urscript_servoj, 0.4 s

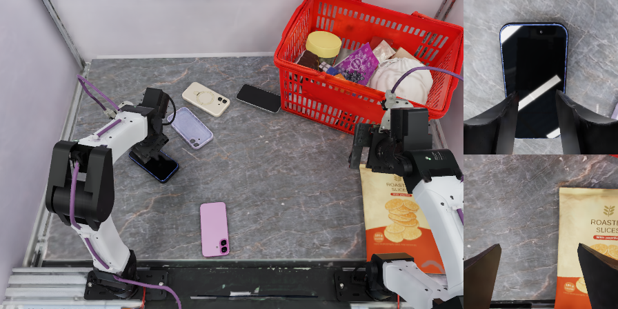R joints 3 58 55 -47 1 9, 259 -284 183, 64 3 -77, -7 -99 -9, 83. L joints -12 102 67 -40 -26 -59, 357 282 52, 30 38 -87, 78 -62 0, 38. Camera -163 13 957, 49 3 -87, 1 -100 -3
servoj([0.0568, 1.0195, 0.9540, -0.8143, 0.0174, 0.1631]) # right
rq_move(0) # right
servoj([-0.2012, 1.7855, 1.1708, -0.7024, -0.4550, -1.0325]) # left
rq_move(138) # left

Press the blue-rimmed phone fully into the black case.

servoj([-0.2032, 1.7874, 1.1460, -0.6782, -0.4571, -1.0240]) # left
rq_move(137) # left
